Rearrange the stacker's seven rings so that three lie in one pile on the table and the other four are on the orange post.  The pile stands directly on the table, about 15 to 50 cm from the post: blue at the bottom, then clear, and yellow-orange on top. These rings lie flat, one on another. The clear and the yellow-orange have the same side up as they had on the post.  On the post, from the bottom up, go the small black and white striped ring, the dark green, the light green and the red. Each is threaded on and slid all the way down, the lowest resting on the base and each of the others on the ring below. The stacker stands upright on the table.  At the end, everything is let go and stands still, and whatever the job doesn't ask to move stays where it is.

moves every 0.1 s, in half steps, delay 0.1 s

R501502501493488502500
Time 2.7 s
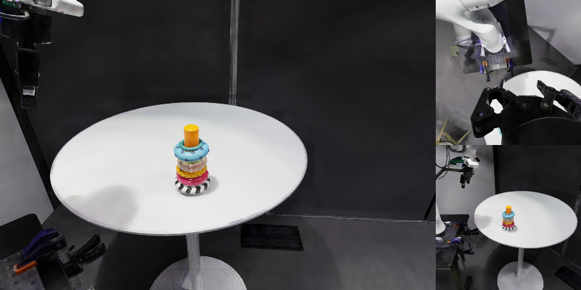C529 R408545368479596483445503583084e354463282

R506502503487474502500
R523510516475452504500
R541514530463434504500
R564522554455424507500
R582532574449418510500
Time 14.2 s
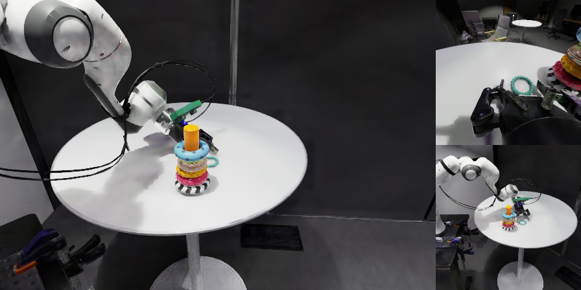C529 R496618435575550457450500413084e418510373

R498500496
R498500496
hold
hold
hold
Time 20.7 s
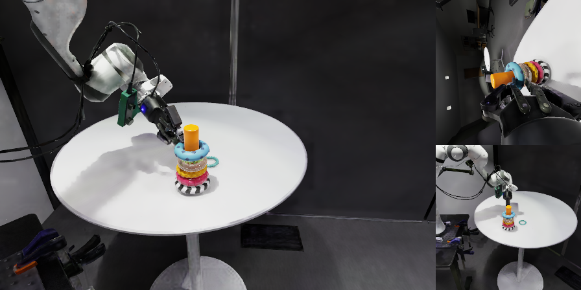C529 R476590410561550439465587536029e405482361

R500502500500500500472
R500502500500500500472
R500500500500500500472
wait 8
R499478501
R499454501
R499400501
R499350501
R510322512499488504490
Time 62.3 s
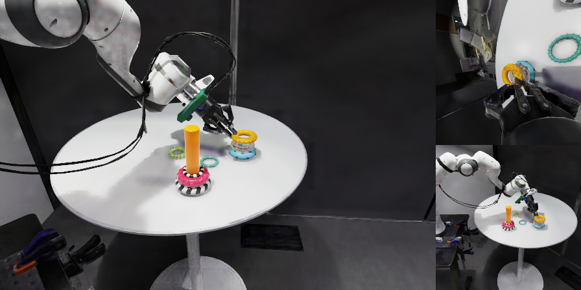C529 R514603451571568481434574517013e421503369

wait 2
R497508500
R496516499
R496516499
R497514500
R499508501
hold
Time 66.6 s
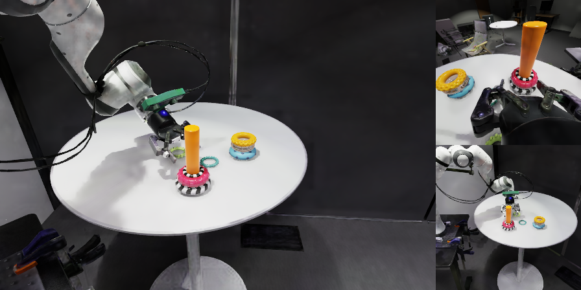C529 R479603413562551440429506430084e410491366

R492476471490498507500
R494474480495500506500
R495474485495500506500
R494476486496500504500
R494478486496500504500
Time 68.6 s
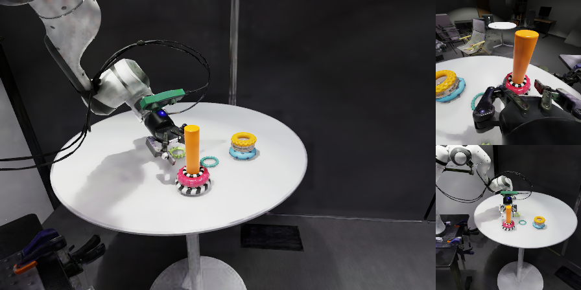C529 R478600406560550438428499430073e410487363

R541536467
R532534481501494499500
R523526496503494497500
R514520505503492497500
R513516509504492496500
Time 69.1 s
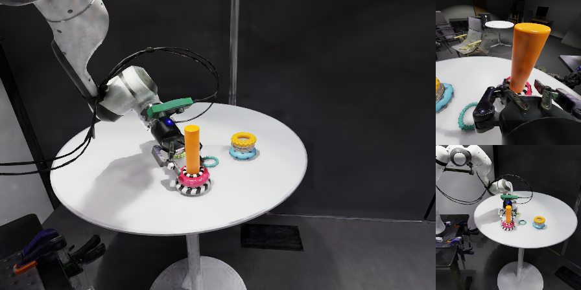C529 R483604400558550436427497432073e413487362

R513514509504492496500
R513512509504492496500
R513512509503494494500
R510510507501496496500
R507508504
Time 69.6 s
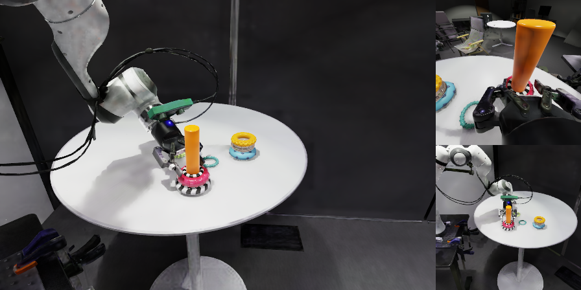C529 R484605400560550438428498430073e413487362

R504506504501498499460
R502502504501498499460
R500500503501500499460
R496502502501500501460
R497502500501502501460
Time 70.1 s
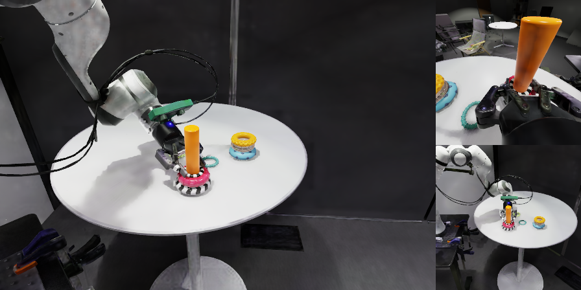C529 R485606401562549439429500429061e413488363

R497502500501500501460
R497502500501500501460
R497502500
R497502500
R497502500
R497502500
R497502500
R497502500
R497502500
R497502500
R497502500
R497502500
R497502500
hold
R497478500
R497452503
R499396501
R498344496
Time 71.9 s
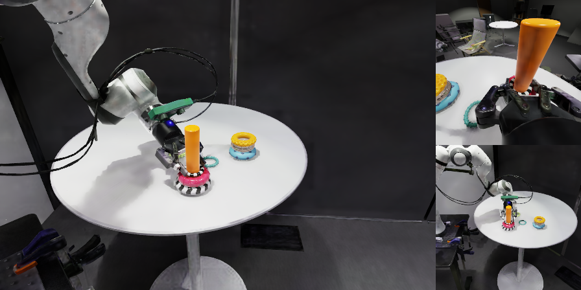C529 R485604402562550440430501429061e412486361

R497304489
R494282480493502502490
R471292492492504503490
R451312506492504503490
R415402533492502503490
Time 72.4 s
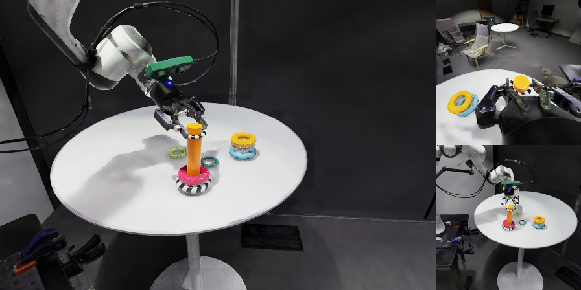C529 R486574405563551441430504429061e406475353

R390484556492502503490
R389568560489504503490
R399618559487506502490
R424650549489508500490
R442662542490510499490
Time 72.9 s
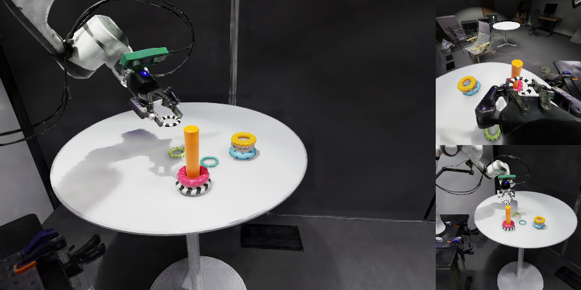C529 R467576415563553443432502426061e401476356

R460668531493510499490
R473670526493510499490
R488648519496508499490
R502626513496506499490
R512582511497504497490
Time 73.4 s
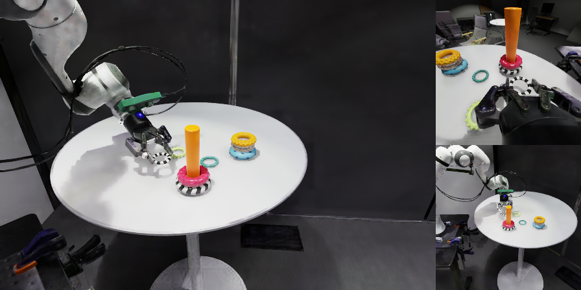C529 R459606418562552440431500428061e404492370

R517548511496502496490
R516516512497502494490
R515500514
R512496511
R509496508
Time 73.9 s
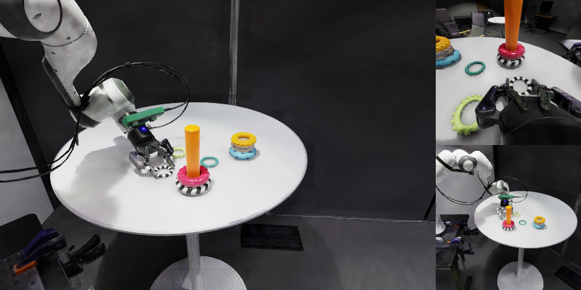C529 R459619418560552439429500429061e406500374

R509496508
R509496508
R509496505496500496524
R506496503494500497524
R503496500496500499524
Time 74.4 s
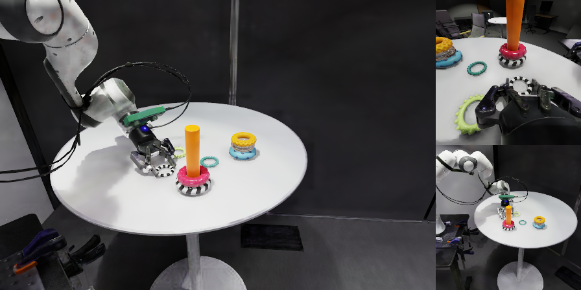C529 R460619419561552439429501429061e406501374

R501494499496500499518
R501492499497500500510
R500490497
R500492497
R500494497
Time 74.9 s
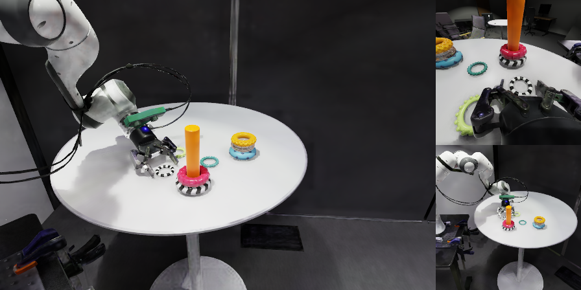C529 R460619419561550438429500430084e406502375

R499496499
R499496499
R499496499
R499496499
R499496499
R499496499
R500496497
R498498496
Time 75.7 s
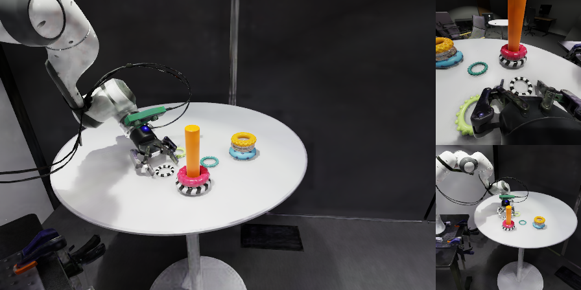C529 R460618420561550438429500429084e406502375

R498500496
R497500494
R497502494
R497502494
R498502496
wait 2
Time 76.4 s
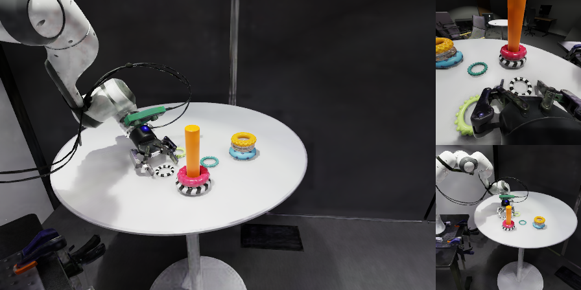C529 R460618419561550438429499429084e405502375

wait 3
R489480509
R479458519
R479452519519516485500
R484452515534532472500
R493460507547544462500
R504468498552550456500
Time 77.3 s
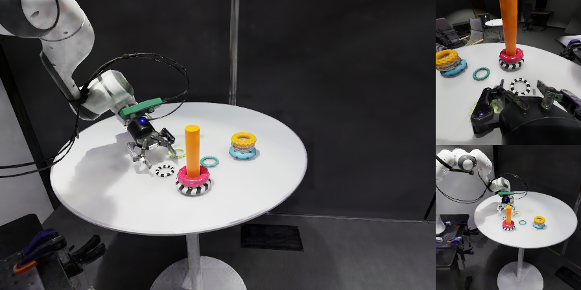C529 R459613422560552439426508434084e405499374

R515472492555554453460
R521478489556554451460
R524482489559554451460
R525484488561552453463
R526486486561552453472
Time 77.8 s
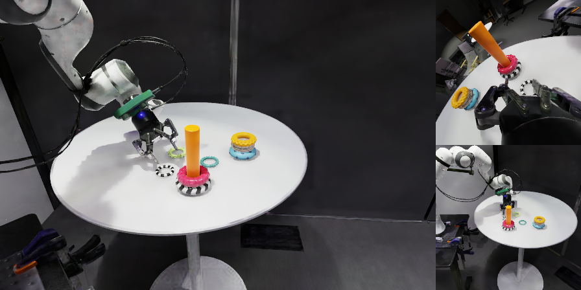C529 R462607420555556438417548470064e404494371

R528488485561552453481
R528490482561552453490
R528494482561552453500
R521498484555546459500
R514500488547540464500
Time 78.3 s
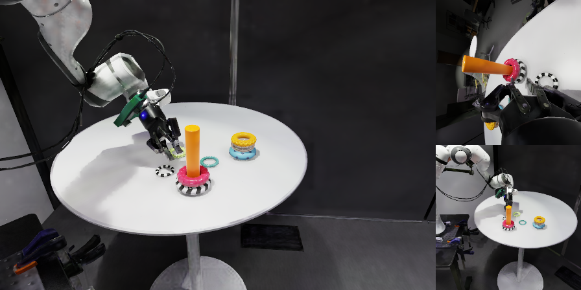C529 R469604417553562442437574523036e404487366

R510504490535528475500
R508508491524518484500
R504508496514510491500
R500506500508504494500
R499506504506502497500
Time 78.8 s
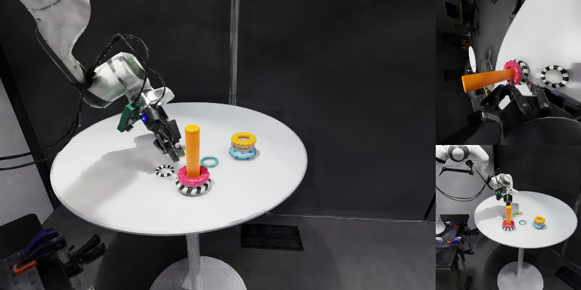C529 R471604415553565445453576544036e404484364

R499504507
R499504507
R499504507
R500502506
hold
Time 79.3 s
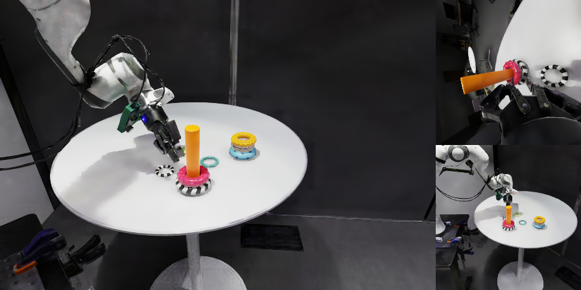C529 R471604415553565446453576546036e404484363

hold
hold
hold
hold
hold
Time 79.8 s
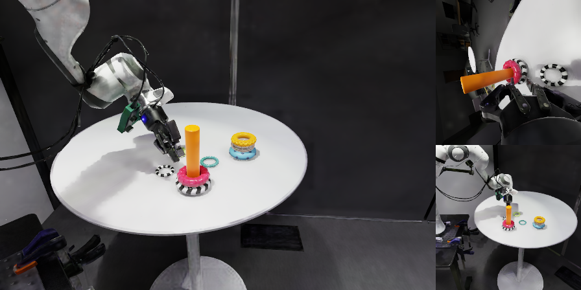C529 R471604415553565446454576546036e404484364

hold
R514520483
R526540467
R530542465
R529540469
R524528484
R520518497
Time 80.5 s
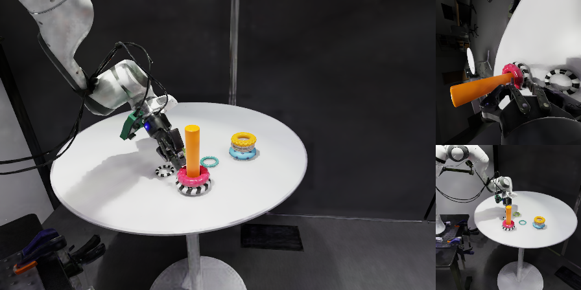C529 R474609410552566446453575547036e405484363

R516512504
R513510507
R513510507
R513510507
R511510505
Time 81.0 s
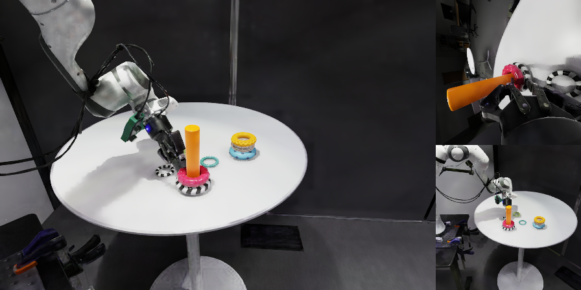C529 R475609409552566446454575547036e405484363

R509508505
R506506505
R504502507
R503500506
R502498504500500500493
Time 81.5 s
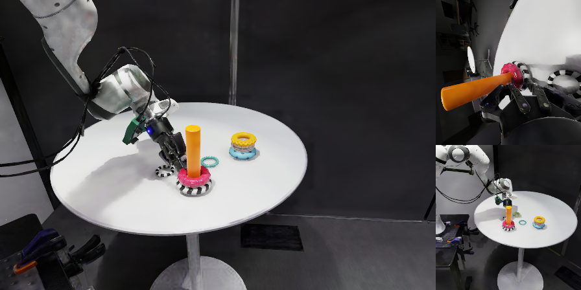C529 R476611409553565446454576546036e406485364

R499498501500500500493
R497498500500500500494
R497500497
R496500496
R496500496
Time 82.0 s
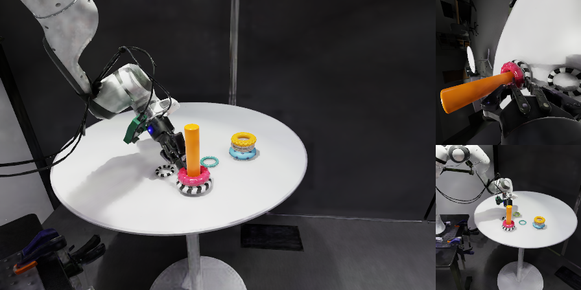C529 R476611410553566447454575547029e407486364

R496500496
R496500496
R496500496
R497500494
R498500496
R498500496
R498500496499500501471
R498500496499500501471
R497500497499500501472
R497500497499500501473
R497500497499500501473
R497500497
R497500497
R497500497
R497500497
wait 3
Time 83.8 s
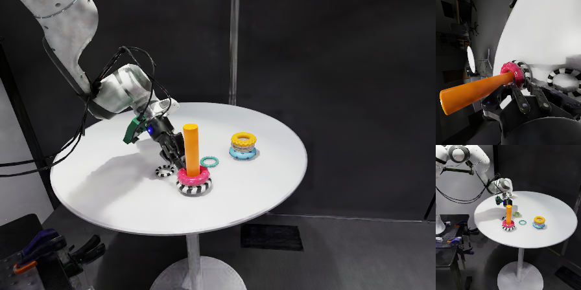C529 R476611410553565447454576546028e406486364

hold
R500476500
R501452501
R503398503
R506350505
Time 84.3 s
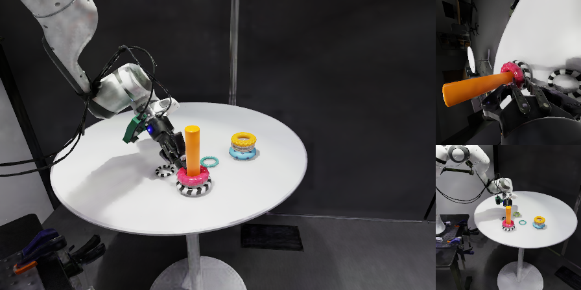C529 R476609409553565446453576545028e406484363

R506312505
R506296503
R504294498
R501302496
R458344483506500500490
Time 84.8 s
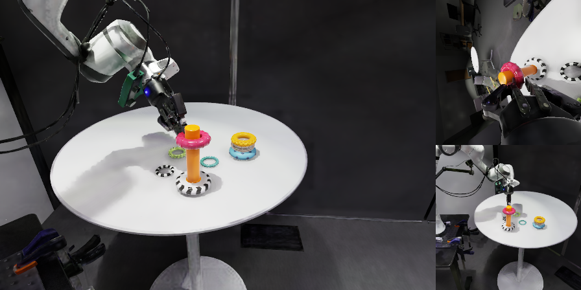C529 R477582410553565445453576545028e402474354

R418382473507500501490
R386462464506500503490
R368526456
R381584454506500500490
R400620458506500497490
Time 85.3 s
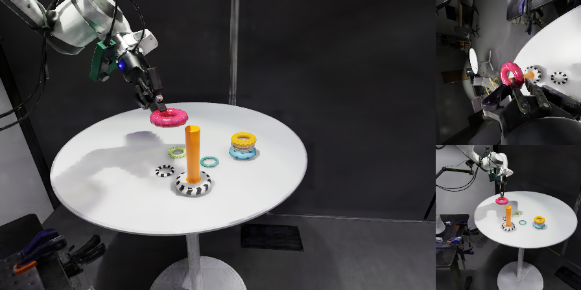C529 R460566406550568446450573546027e394465342

R427644470508500497490
R447656481510500498490
R467664494510502498490
R480670503510502495490
R496652513508500494490
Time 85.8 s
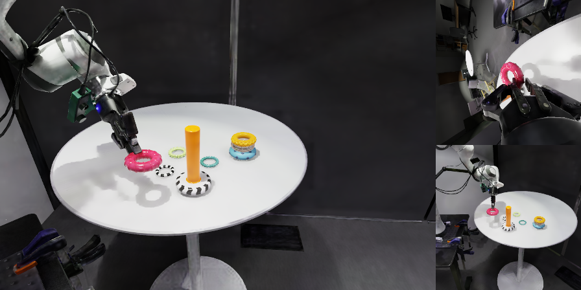C529 R445594398549569447449572547027e393467346

R506632520507498493490
R512592525507498493490
R519558529507498493490
R522528535508498491490
R524510536508498491490
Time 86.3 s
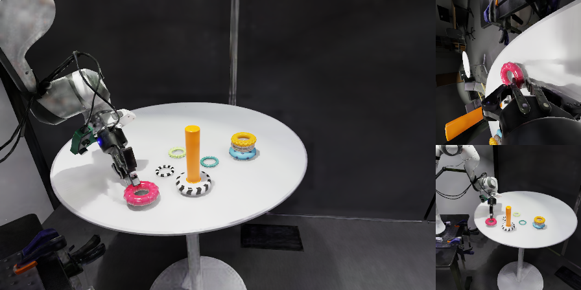C529 R442615395548569446449572547027e397475356

R522502535508498491490
R522500532508498491490
R522502529507498493490
R521502528507498493490
R521502528507498493514
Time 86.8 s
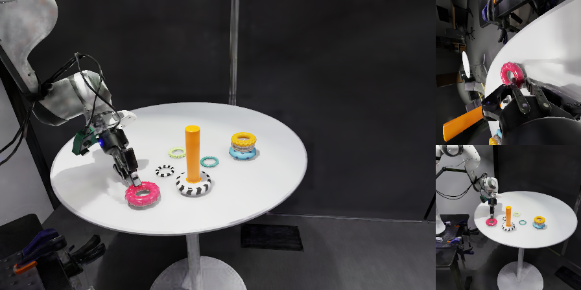C529 R442616396548569446449572548027e398476358

R518502525505498494509
R511502518504498496509
R505502510
hold
hold
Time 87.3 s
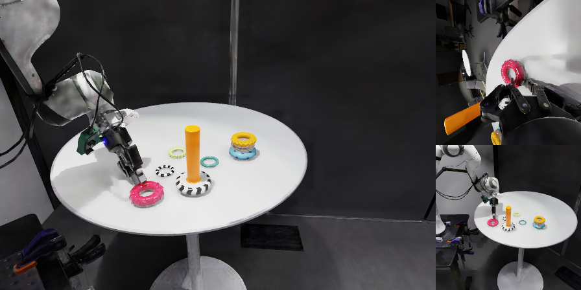C529 R445616400551569449451572549036e397477359

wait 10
R486480512
R471460525
R470452532482484513500
R471446531464470527500
R483450530449460537500
